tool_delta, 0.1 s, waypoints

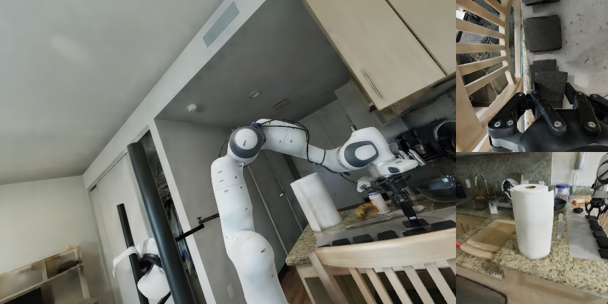R 549 307 662, -3 100 2, 64 0 76, 49. Camera 346, 9 -22 97, 93 38 0

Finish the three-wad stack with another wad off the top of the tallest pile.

R512492509500496490489
